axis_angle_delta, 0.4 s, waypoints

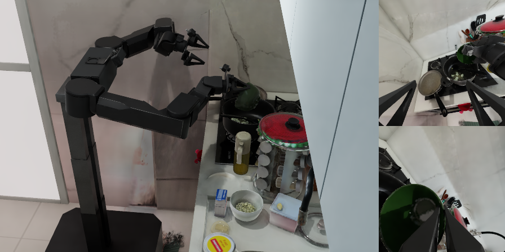R 615 64 306, 99 12 -7, 12 -50 86, 9. L 423 221 374, 94 0 -35, -12 -94 -31, 99. Camera 538 -1553 1206, -8 82 -56, 99 10 0

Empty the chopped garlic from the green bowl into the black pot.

right position: -2.9 -4.2 -0.5; rotation: 0.72 0.64 -0.25 12.4; gripper: 0.0
left position: -0.2 -0.1 -0.1
